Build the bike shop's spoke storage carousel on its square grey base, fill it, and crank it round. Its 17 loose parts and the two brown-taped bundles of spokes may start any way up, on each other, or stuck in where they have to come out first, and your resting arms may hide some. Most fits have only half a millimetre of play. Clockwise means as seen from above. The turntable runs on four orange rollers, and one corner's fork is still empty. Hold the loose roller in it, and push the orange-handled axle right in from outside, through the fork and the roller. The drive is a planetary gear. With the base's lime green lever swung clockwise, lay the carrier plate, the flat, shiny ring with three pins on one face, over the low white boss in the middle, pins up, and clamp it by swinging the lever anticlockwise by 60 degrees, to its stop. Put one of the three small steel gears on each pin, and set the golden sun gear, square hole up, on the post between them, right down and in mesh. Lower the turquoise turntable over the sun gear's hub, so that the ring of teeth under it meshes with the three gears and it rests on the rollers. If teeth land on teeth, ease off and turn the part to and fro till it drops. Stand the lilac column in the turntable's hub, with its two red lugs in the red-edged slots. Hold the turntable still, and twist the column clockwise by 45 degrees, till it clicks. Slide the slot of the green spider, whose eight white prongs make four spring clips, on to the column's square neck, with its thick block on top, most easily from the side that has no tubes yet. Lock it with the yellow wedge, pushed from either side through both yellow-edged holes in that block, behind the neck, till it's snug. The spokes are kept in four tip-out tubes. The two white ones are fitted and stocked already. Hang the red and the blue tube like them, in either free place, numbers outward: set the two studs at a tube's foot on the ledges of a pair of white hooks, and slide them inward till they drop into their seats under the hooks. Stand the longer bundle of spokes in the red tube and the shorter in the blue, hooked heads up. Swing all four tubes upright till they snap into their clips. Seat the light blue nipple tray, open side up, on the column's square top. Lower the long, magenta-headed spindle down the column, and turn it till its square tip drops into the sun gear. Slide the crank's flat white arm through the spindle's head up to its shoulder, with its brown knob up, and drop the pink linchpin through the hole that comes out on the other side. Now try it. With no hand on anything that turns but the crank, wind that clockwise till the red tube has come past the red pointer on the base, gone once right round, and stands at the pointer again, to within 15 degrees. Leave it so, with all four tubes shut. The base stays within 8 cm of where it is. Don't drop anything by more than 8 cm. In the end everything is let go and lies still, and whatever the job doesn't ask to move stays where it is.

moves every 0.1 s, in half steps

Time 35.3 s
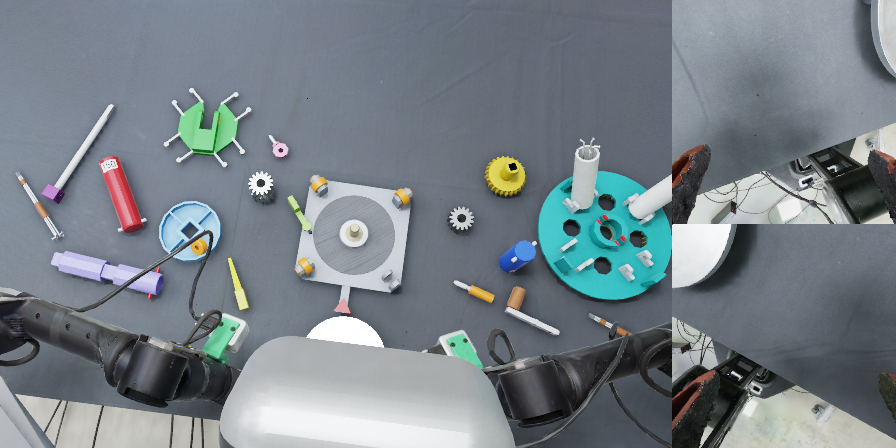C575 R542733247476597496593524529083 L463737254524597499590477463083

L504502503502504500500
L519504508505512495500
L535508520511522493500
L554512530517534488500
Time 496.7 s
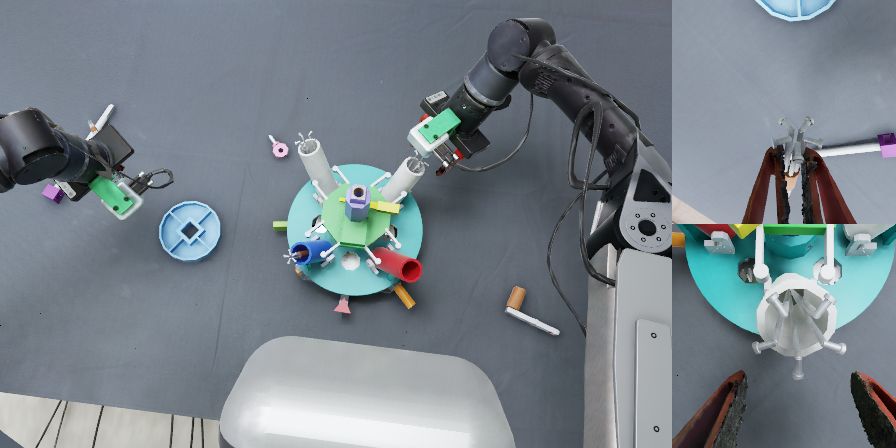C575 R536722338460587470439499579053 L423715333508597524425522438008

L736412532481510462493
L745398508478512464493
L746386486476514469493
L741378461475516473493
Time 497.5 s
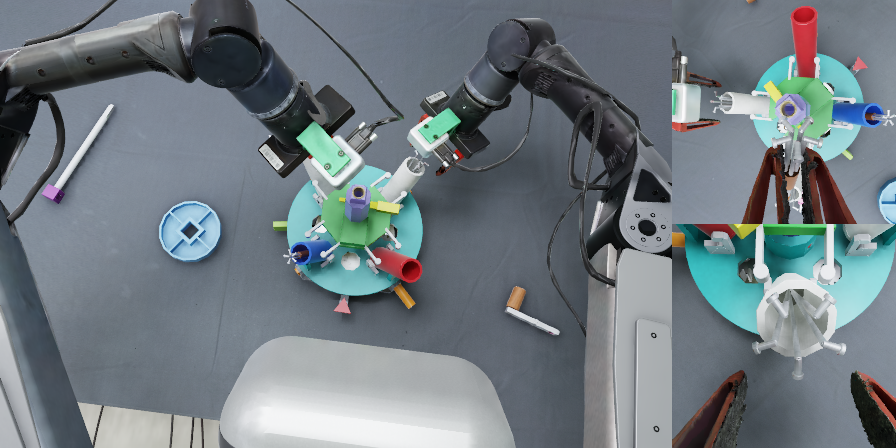C575 R536722338460587470439499579053 L501675318541590484427522435008

L661402380472514499493
L638416378474512503493
L617430383476510505493
L596444394481508506493
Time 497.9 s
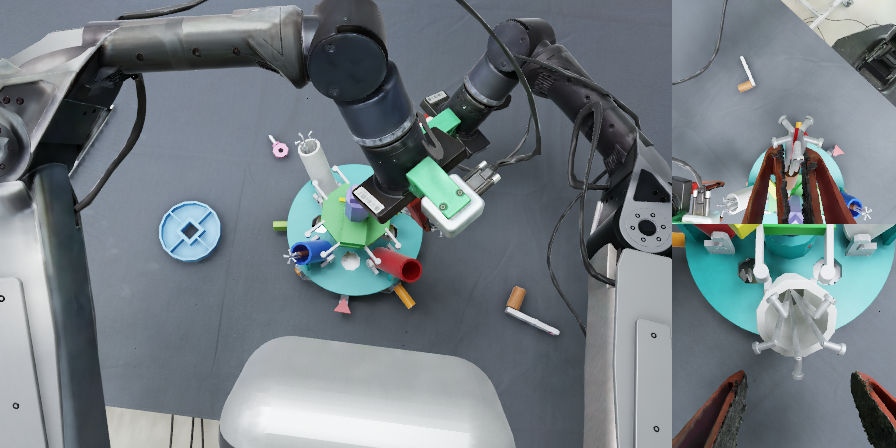C575 R536722338460587470439499579053 L527658295539585463423508437008

L576456412485506506493
L556470433489504505493
L535484459494502503493
L520494483
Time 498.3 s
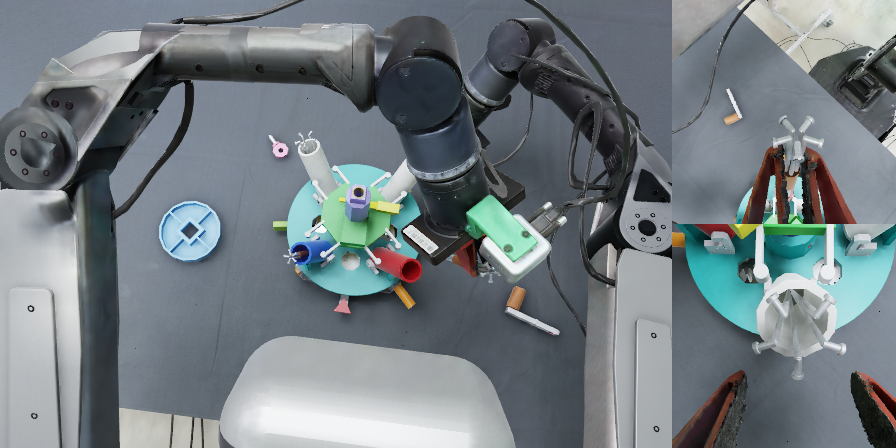C575 R536722338460587470439499579053 L537652281534583455421500439008

L510496497
L508498499
L506498499
L506498499
L506498499
L506498499
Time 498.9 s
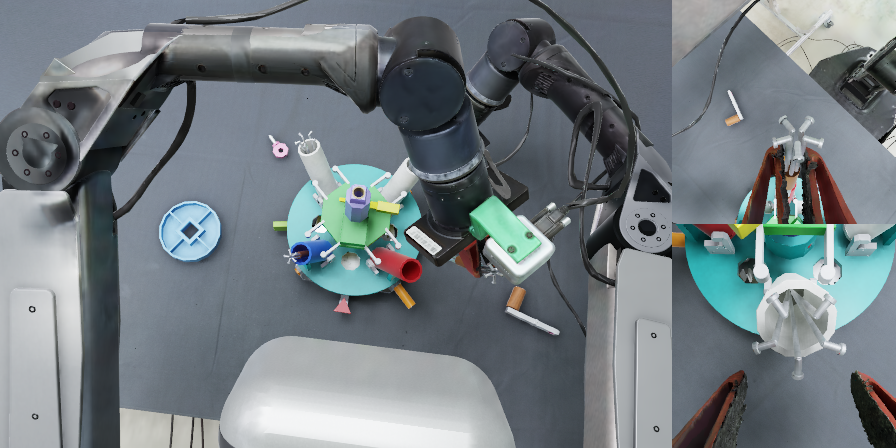C575 R536722338460587470439499579053 L538651281535582455421500439008

L504500500
hold
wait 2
L500512500
L500524500
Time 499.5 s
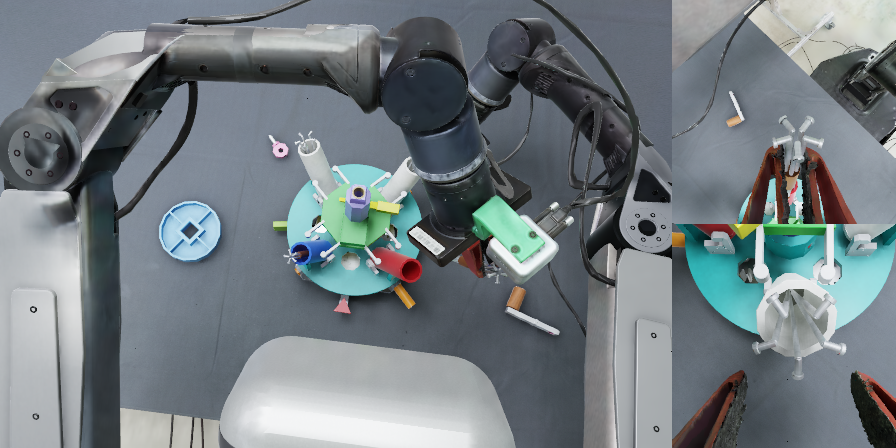C575 R536722338460587470439499579053 L539652281535582456421501438008

L498532500
L496538498
L496536498
L496534498
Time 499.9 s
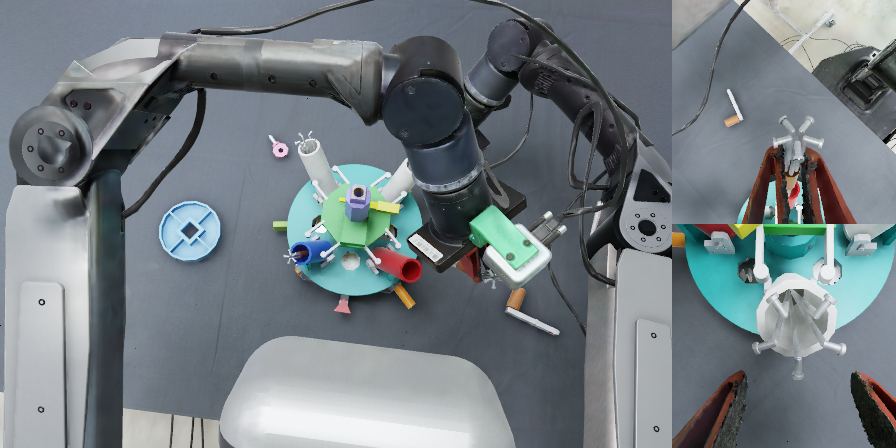C575 R536722338460587470439499579053 L539658280535582455421500439008

L496534498
L496532500
L494532501
L494534501
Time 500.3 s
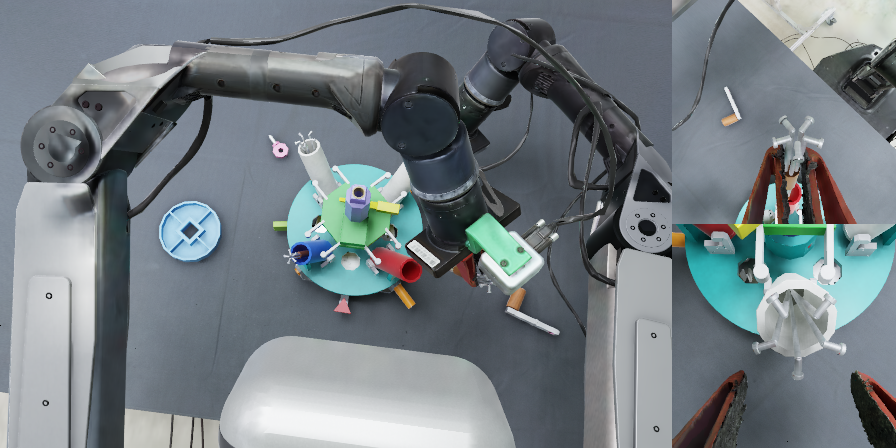C575 R536722338460587470439499579053 L539664280535582455421500439008

L494534501
L494532501
L494530501
L494528501
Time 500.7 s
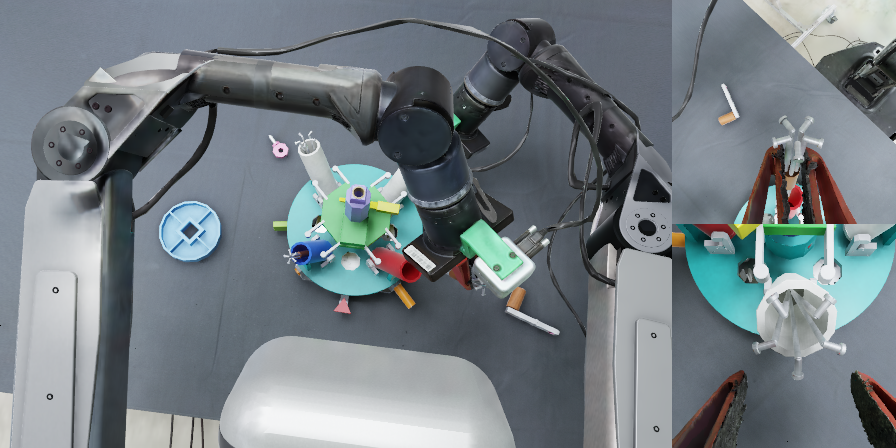C575 R536722338460587470439499579053 L539669280535582455421500439008

L496526500
L496522500
L496520500
L494518501
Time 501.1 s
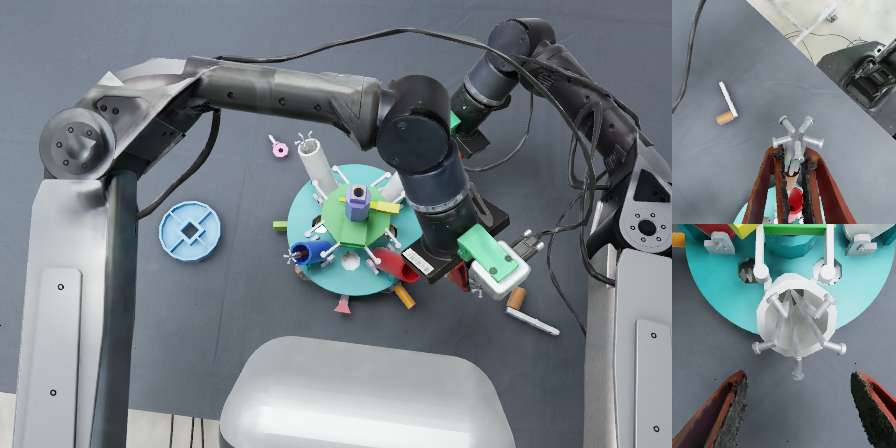C575 R536722338460587470439499579053 L539673280535582455421500439008

L494516501
L494516501
L494514501
L492514501
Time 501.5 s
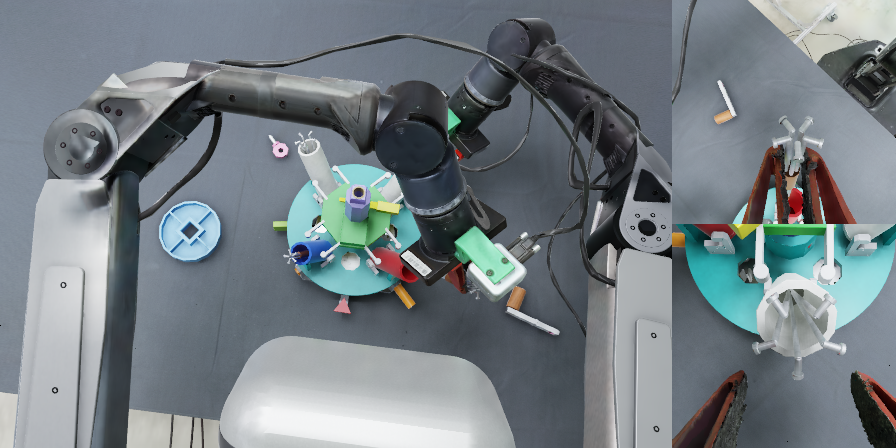C575 R536722338460587470439499579053 L539675280535582455421500439008

L492512501
L492512501
L492512501
L492514503
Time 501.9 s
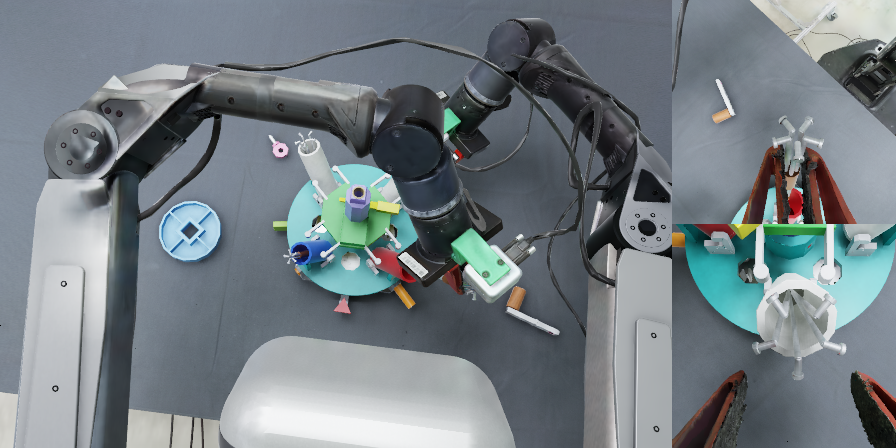C575 R536722338460587470439499579053 L538677280535582455421500439008

L494514503
L492514501
L492512501
L492512501
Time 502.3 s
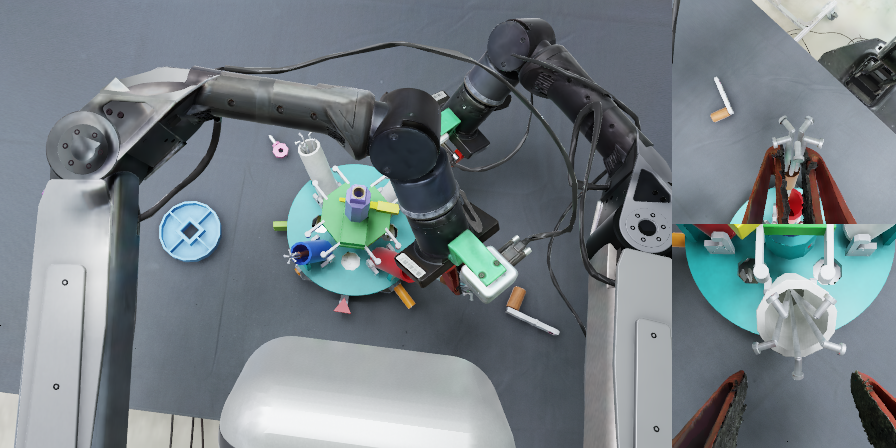C575 R536722338460587470439499579053 L538679281535582455421500439008

L494512501
L494508501
L494504501
L494502503
L496504500
L496504500
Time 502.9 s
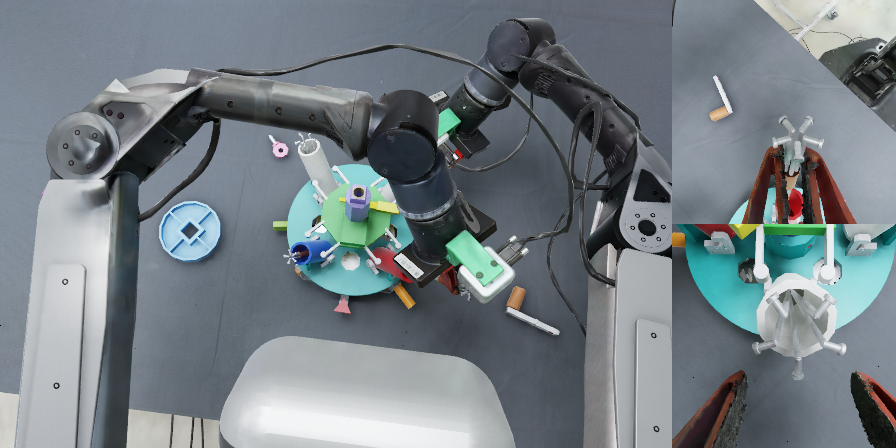C575 R536722338460587470439499579053 L538680281535582455421500439008

L496502500
hold
hold
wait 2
L498504500
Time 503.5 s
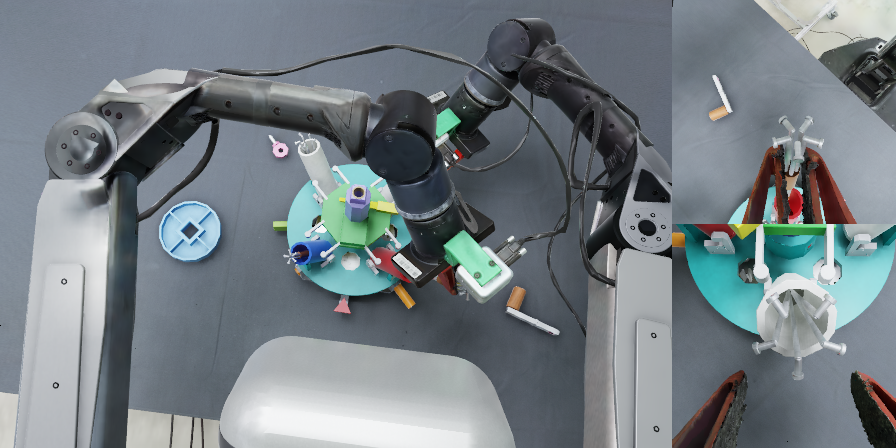C575 R536722338460587470439499579053 L537680281535582455421500439008

L496506500
L494508501
L494508501
L494508499498500498493
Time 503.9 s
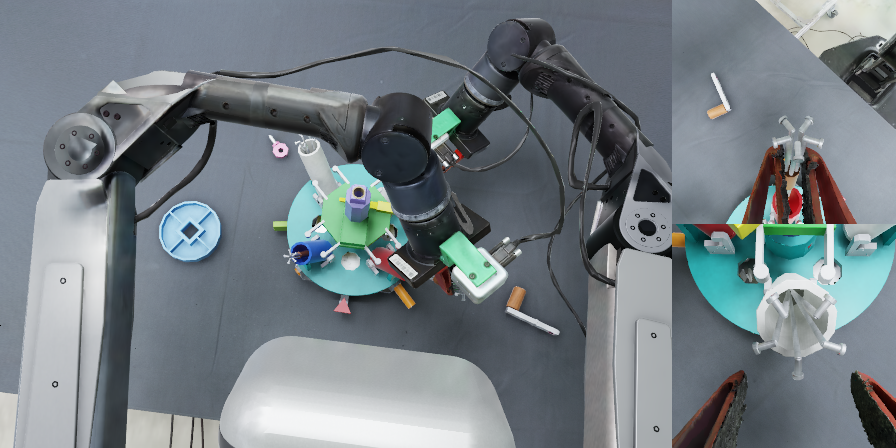C575 R536722338460587470439499579053 L536681281535582455421500439008

L494508499
L496508502
L497508504
L498508502
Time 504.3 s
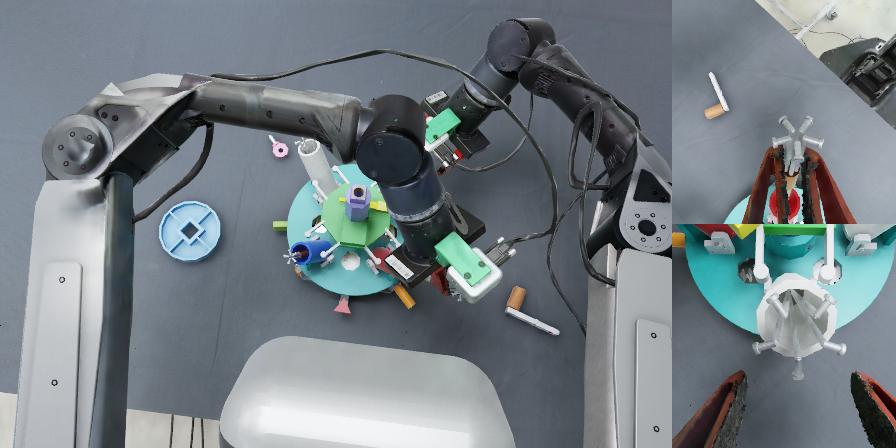C575 R536722338460587470439499579053 L536683281535582455421500439008

L497510504
L498506502
L498506502
L496508502
